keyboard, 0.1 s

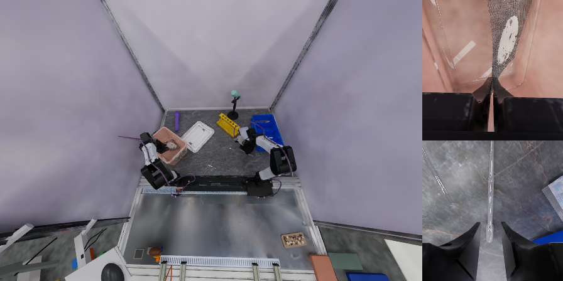R 266 920 404, -23 97 12, 50 1 87, 29. L -383 842 404, 3 89 46, 59 -38 71, 2. Camera 955, -3 87 49, 100 4 0

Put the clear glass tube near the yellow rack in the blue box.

R> d1 f6 L> x2
